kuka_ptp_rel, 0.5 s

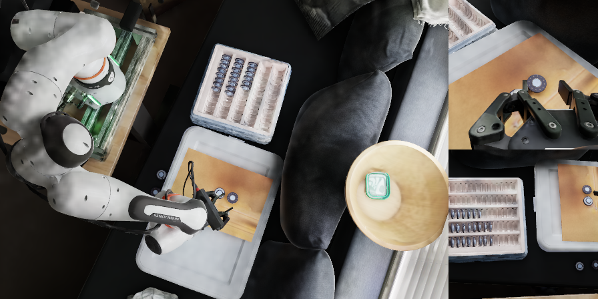R joints -75 67 37 -108 25 151 52, 524 -223 -121, 44 59 -67, 77 -64 -5, 53. Camera 553 -318 1200, -7 20 -98, 94 34 0

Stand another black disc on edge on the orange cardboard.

PTP_REL {A1 3.36, A2 5.34, A3 -0.05, A4 3.56, A5 0.52, A6 2.60, A7 -0.81}
GRIP(60.1)
